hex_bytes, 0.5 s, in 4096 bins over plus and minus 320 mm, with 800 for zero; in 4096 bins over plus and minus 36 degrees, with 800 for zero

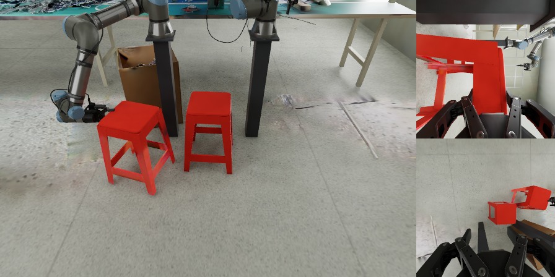R 300 334 1252, -10 99 -5, -99 -10 6, 88. L -538 878 1252, 100 -2 2, -2 -100 1, 71. Camera 553, 0 64 76, 100 1 0

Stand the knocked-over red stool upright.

8008008008008008000008067DC7FC800800800A56
